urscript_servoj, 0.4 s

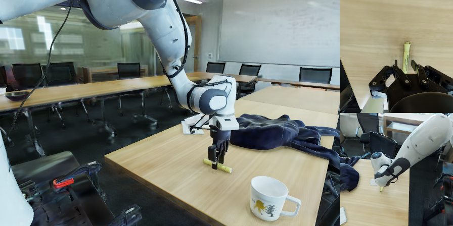R joints 18 66 -15 -84 23 146 69, 675 57 22, -1 -1 -100, 98 22 -1, 52. Camera 72 -384 451, 60 74 -29, 78 -63 1
servoj([0.3215, 1.1474, -0.2637, -1.4618, 0.3929, 2.5420, 1.2052])
rq_move(107)

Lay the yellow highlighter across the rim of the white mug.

servoj([0.3066, 1.1681, -0.2451, -1.4300, 0.3950, 2.5422, 1.1998])
rq_move(106)
